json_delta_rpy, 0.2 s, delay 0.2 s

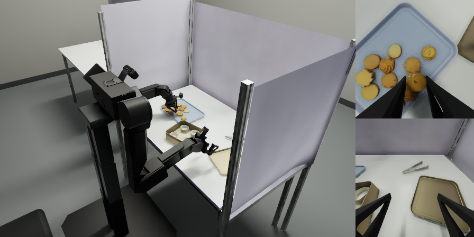R 446 -225 106, 94 0 -35, 0 -100 0, 99. L 537 249 53, 33 -34 -88, -71 -70 1, 40. Camera -396 -1059 1075, 49 67 -56, 81 -59 0

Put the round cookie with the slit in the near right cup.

{"left": {"position": {"x": -12.5, "y": -23.6, "z": 1.7}, "rotation": {"roll": 1.4, "pitch": 1.3, "yaw": -1.2}, "grip": 0.38}}
